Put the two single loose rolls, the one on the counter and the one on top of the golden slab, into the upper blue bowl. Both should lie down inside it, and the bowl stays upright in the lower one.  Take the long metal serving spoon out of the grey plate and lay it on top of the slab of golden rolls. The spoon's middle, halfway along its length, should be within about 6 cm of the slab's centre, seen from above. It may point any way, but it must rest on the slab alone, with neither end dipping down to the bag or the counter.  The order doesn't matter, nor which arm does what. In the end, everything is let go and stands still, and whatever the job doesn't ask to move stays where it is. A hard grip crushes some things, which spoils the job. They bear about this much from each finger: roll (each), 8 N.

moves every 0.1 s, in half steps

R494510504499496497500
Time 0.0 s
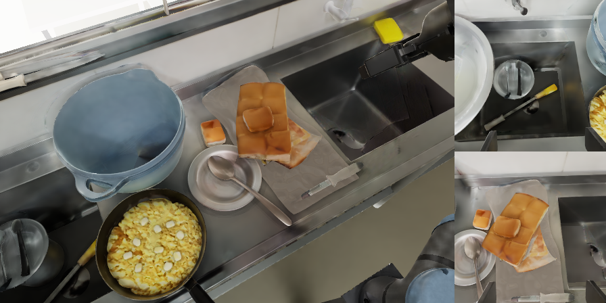C559 R564592346477587545589500546088 L381594249478588542588499547088

R489518509499492497500
R481528513497488495500
R478534516497486495500
R475536519496484492500
R475538519496484492500
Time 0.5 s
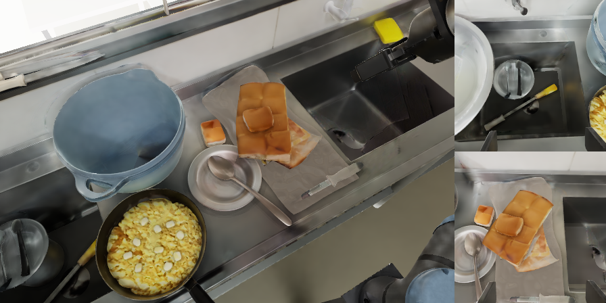C559 R561596348477588542586498551088 L381594249478588542588499547088

R475536519496484492500
R475536519496482492500
R475538517496482492500
R475538519496480492500
R475538519496480492500
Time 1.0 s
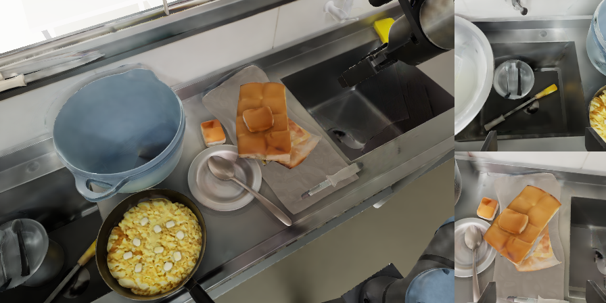C559 R557601351477589538581496559088 L381594249478588542588499547088

R475538519496478492500
R480532517496482492500
R480534517496480492500
R478534516496480492500
R477536518494478492500
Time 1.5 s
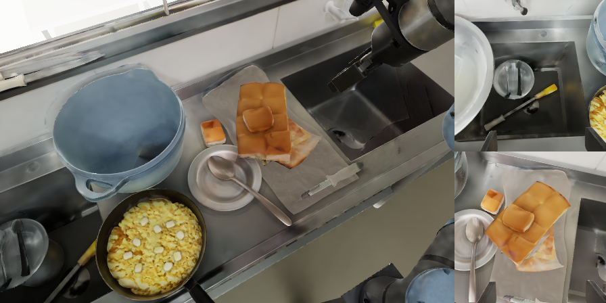C559 R554606353477591534574494567088 L381594249478588542588499547088

R475538517494476492500
R477536518494478492500
R475534517497476491500
R475532519497476491500
R475534519497476491500
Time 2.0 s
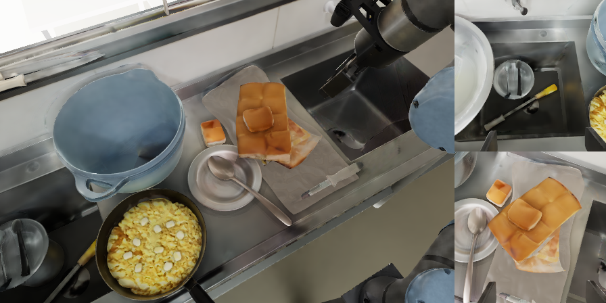C559 R551612356477593529565492576088 L381594249478588542588499547088

R475534519495474490500
R478530516496478492500
R478530516494478492500
R477532518494476492500
R477532520495476490500
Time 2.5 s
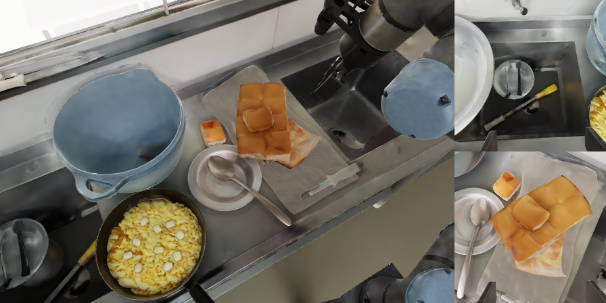C559 R547617358479595524555492583088 L381594249478588542588499547088

R475534519495474490500
R480530517497478491500
R480530517497478491500
R478530516497476491500
R477532518495476490500
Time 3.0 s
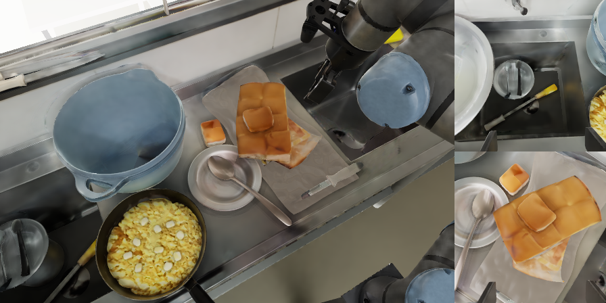C559 R544622361481596519544491589088 L381594249478588542588499547088

R475534517495474490500
R479530514494478492500
R478530516494478492500
R478532516494478492500
R477534518494476492500
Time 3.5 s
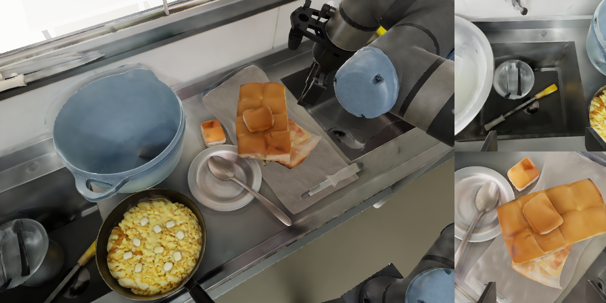C559 R541627363484598514532492594088 L381594249478588542588499547088

R475534517495474490500
R478530516496478492500
R478530516497478491500
R478532516497478491500
R475534517495476490500
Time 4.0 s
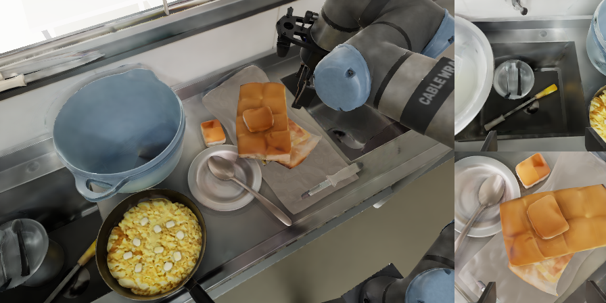C559 R537632366487599510520493598088 L381594249478588542588499547088

R475536519495476490500
R477532518494478492500
R477534518494478492500
R477534518496478492500
R475534519496478492500
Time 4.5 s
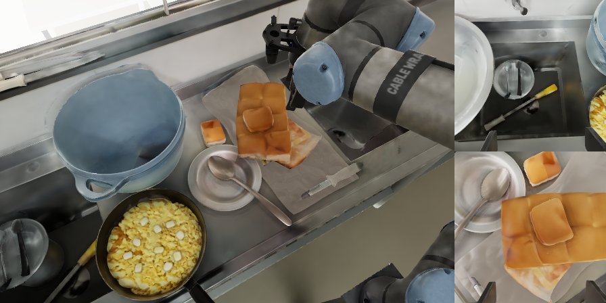C559 R534637368490599506508495600088 L381594249478588542588499547088

R475536519497476491500
R474536521497476491500
R480530517496482492500
R480530517496482492500
R480530517496484492500
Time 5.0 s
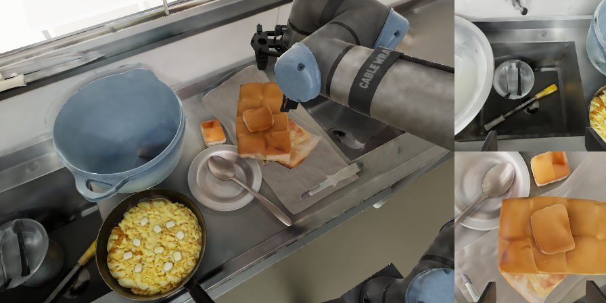C559 R531642371494600503497496600088 L381594249478588542588499547088

R477532518496484492500
R475534519496482492500
R475536519496482492500
R475536519496482492500
R478532516497484495500
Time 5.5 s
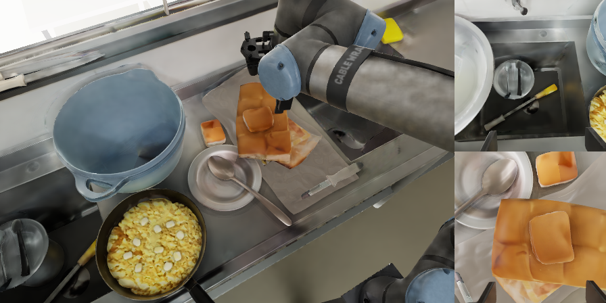C559 R527647373498600501488499599088 L381594249478588542588499547088

R480530517497488495500
R480528515499492497500
R482526515501494498500
R482524515
R483522513
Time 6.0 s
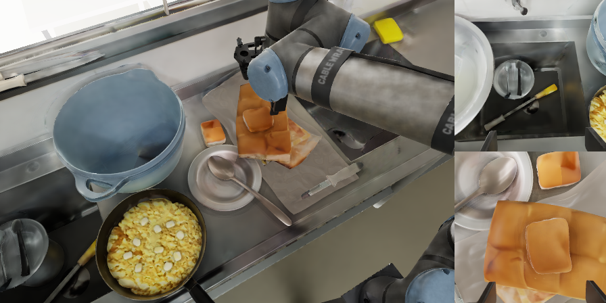C559 R525652375499600500484500599088 L381594249478588542588499547088

R486520512
R486518510
R486516510498498499500
R489514509
R489512509
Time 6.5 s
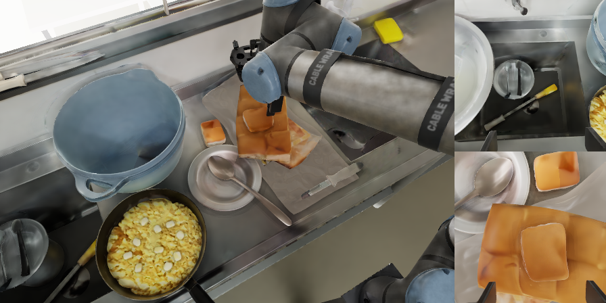C559 R523654377500600500483500599088 L381594249478588542588499547088

R489512507
R491510508
R492510506
R492508506
R492508506
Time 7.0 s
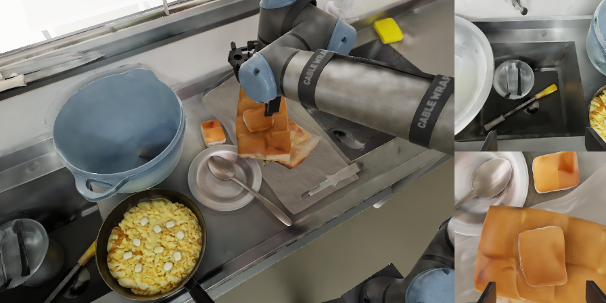C559 R522656378500600500483500599088 L381594249478588542588499547088

R492506506
R494506504500498500500
R494506504
R494506504
R494506504
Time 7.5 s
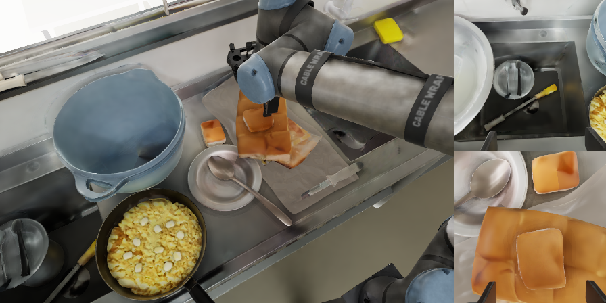C559 R521657378500600500482500598088 L381594249478588542588499547088

R494506504
R494506504
R494506504
R492506506
R494504504
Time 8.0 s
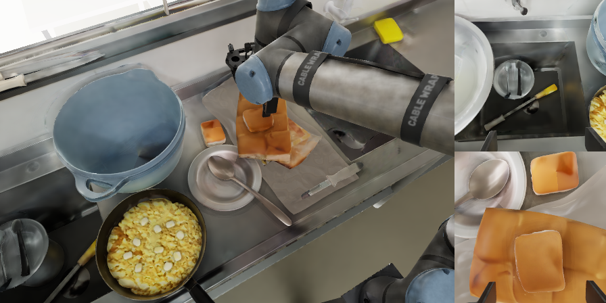C559 R520658379500600499482500598088 L381594249478588542588499547088

R494504504
R497502503
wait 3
R497512501500496500500
R500524500500492500500
R500534500500488500500
R503544499501486498500
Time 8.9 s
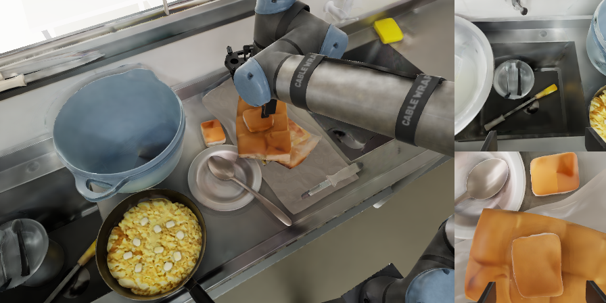C559 R520660379500600500479500598088 L381594249478588542588499547088

R503546499501486498500
R503546497501486498500
R503542497500486500500
R503540497500490500500
R503536499500494500500
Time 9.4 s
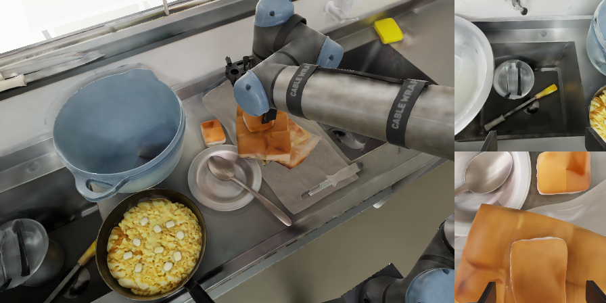C559 R520666379500600500473500596088 L381594249478588542588499547088

R503534499
R503530499
R503528499
R503526497
R503524497
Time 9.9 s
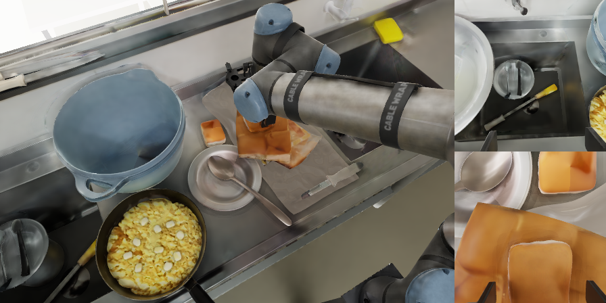C559 R520671379500600500472500596088 L381594249478588542588499547088

R503520497
R503518499
R503518499
R503516499
R503514499
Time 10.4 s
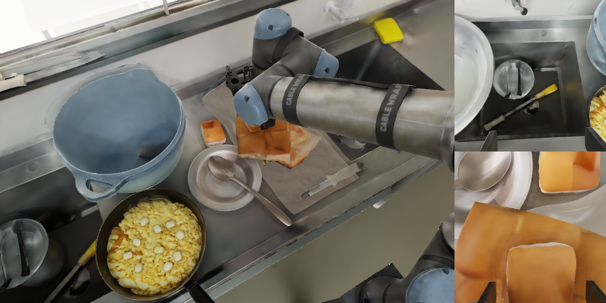C559 R520673379500600500472500596088 L381594249478588542588499547088

R503514499
R503512499
R503512499
R503510499
R503510497
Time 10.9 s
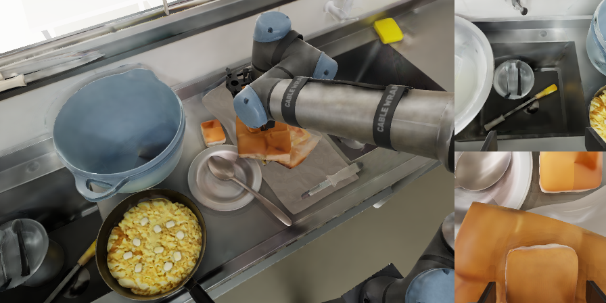C559 R520675379500600500472500596088 L381594249478588542588499547088

R503510497
R503510497
R503510499
R503510499
R503510499
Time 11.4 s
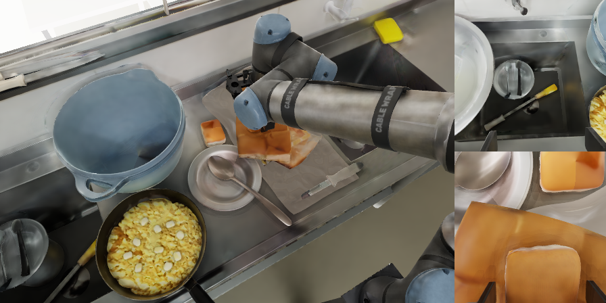C559 R520676379500600500472500596088 L381594249478588542588499547088

R503510499
R503508499
R503506499
R503506499
R503504499
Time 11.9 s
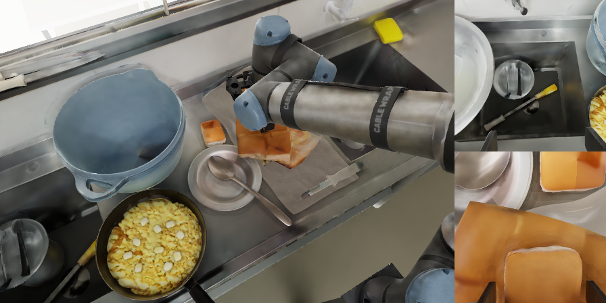C559 R520677379500600500472500596088 L381594249478588542588499547088

R503504499
hold
hold
hold
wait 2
R500498500500500500471
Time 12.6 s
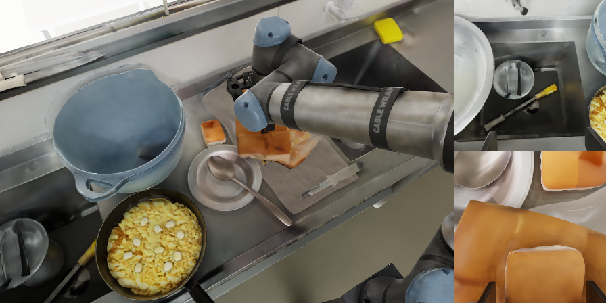C559 R520677379500600500472500596088 L381594249478588542588499547088

R500498500500500500471
R500498500500500500471
hold
R500498500500500500479
hold
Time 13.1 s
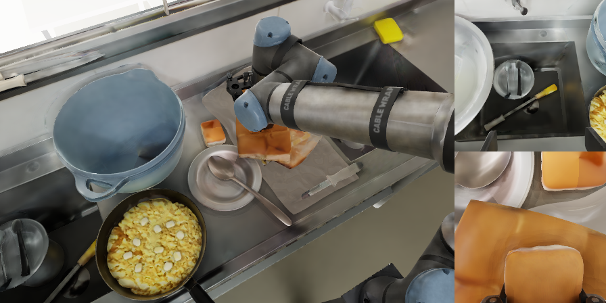C559 R520677379500600500472500596059 L381594249478588542588499547088

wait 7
R500488500
R500476500
R500466500
R500458500
R500454500
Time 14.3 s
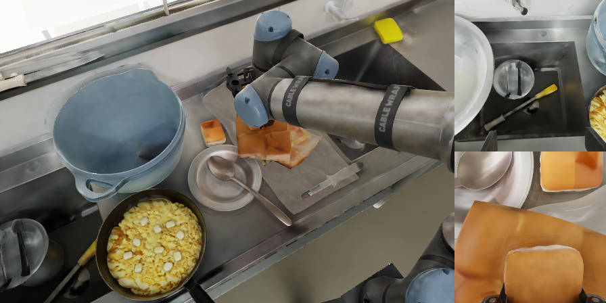C559 R520673379500600500472500596059 L381594249478588542588499547088

R500452500
R500452500
R500452500
R501464498
R501474498
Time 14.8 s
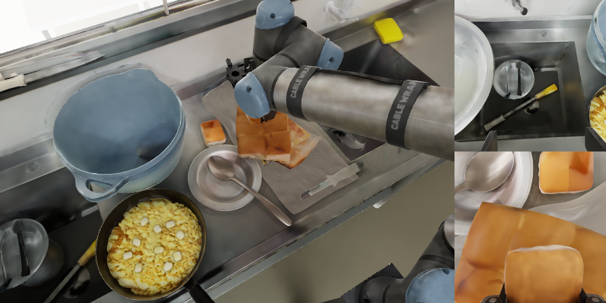C559 R520667379500600500472500596059 L381594249478588542588499547088

R501486498
R500492500
hold
hold
hold
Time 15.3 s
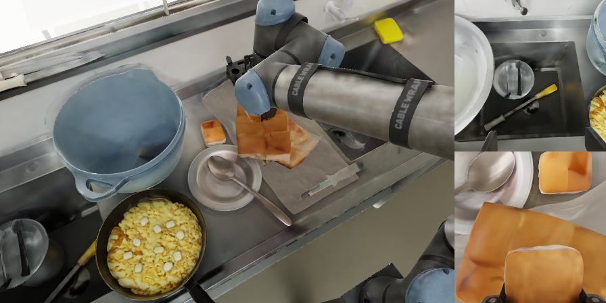C559 R520665379500600500472500596059 L381594249478588542588499547088

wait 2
R490496497500502500500
R481488494500506500500
R471482493498508499500
R465478491498510499500
R461476489498510499500
R459476489498512499500
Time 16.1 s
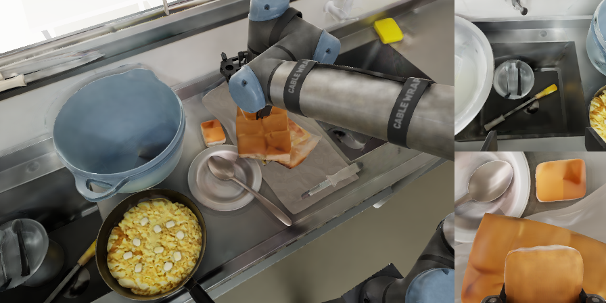C559 R516662378500600500476500597059 L381594249478588542588499547088

R459478489498512499500
R459478489498512499500
R459478489498512499500
R458476488498512499500
R458476488498514499500
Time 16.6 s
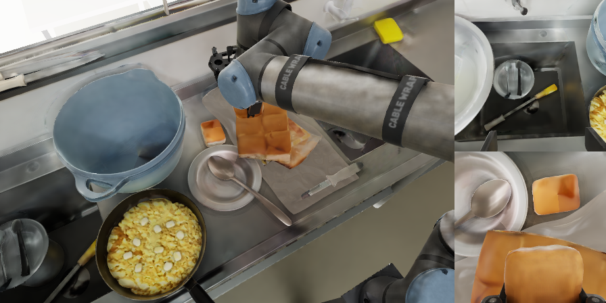C559 R510658377500600499482501598059 L381594249478588542588499547088

R458476488497514501500
R458476488497516501500
R458478488497516501500
R458478488498516499500
R458478488498514499500
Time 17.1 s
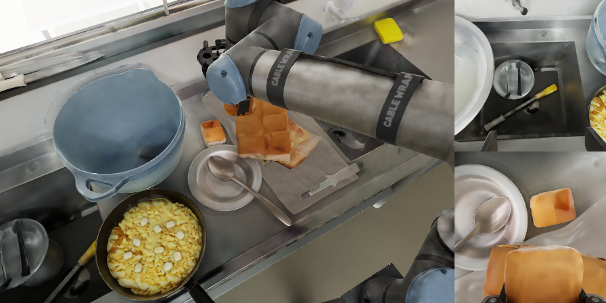C559 R504654375500600498490502599059 L381594249478588542588499547088

R457478490498514499500
R457478490496516499500
R457478490496516499500
R458478488496518499500
R458478488498518499500
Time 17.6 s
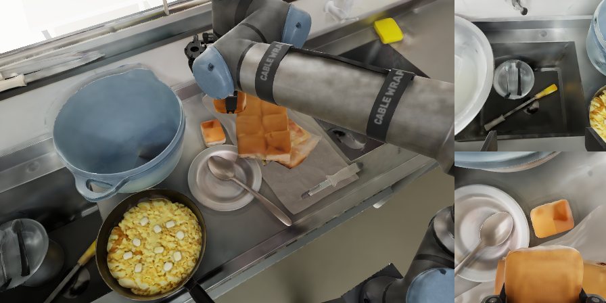C559 R498650373500600497498503600059 L381594249478588542588499547088

R458478488498518499500
R458478488498518499500
R461480489498516499500
R461480489498516499500
R459480489496516499500
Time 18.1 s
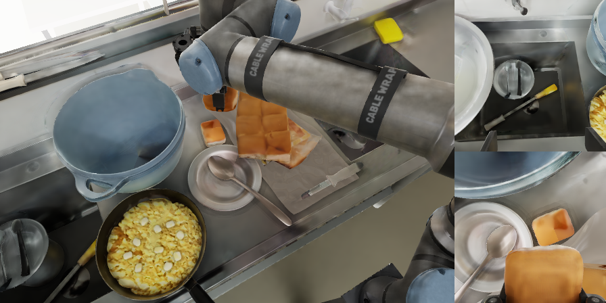C559 R492646372500600496507504600059 L381594249478588542588499547088

R458480488496518499500
R458480488496518499500
R456480488496518499500
R456480488497518501500
R455480489497518501500
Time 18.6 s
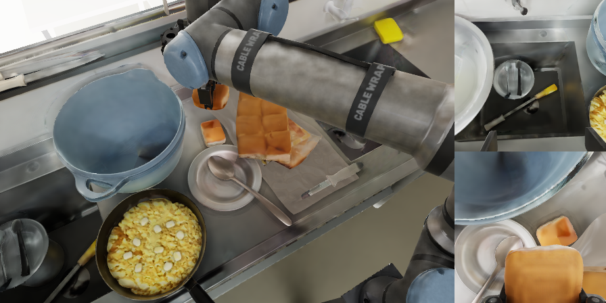C559 R486642370499600495516505599059 L381594249478588542588499547088

R465486491498514499500
R465488491498516499500
R463488490498516499500
R459488489498518499500
R458486488496518499500
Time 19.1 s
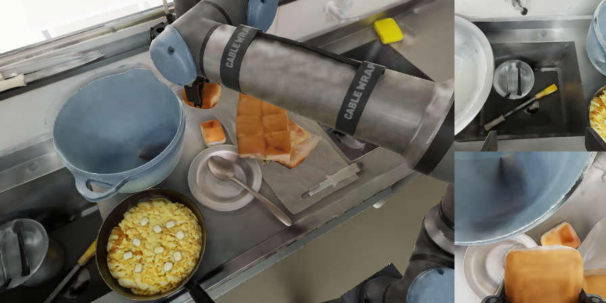C559 R480640369499600494525506597059 L381594249478588542588499547088

R456486488496520499500
R455486489496520499500
R455486489498518499500
R455488489498518499500
R454490487498518499500
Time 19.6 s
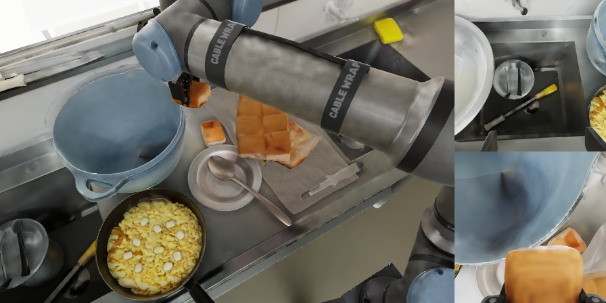C559 R474637367498600493534507594059 L381594249478588542588499547088

R454492487496520499500
R452494486496520499500
R452494486496520501500
R451494488496520501500
R461496489498516499500
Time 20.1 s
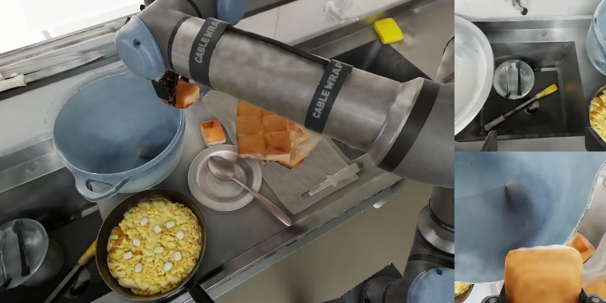C559 R467635366498600492543509590059 L381594249478588542588499547088

R461500489498516499500
R459504489498516499500
R458506488498518499500
R459508489498516499500
R459512491498518499500
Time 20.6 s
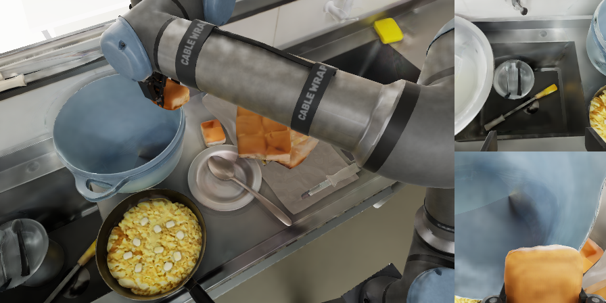C559 R461635364497600491551509585059 L381594249478588542588499547088

R457516490498518499500
R457520490496518499500
R455522489496518499500
R463518490498516499500
R463522490498516499500
